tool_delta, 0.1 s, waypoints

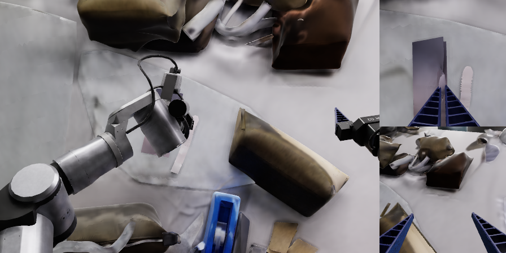R 370 889 358, -15 58 80, 99 3 17, 103. L -45 1071 398, 8 91 41, 98 0 -20, 8. Camera 1126, 0 94 33, 100 0 0

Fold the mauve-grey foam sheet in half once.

L490502519500500500492
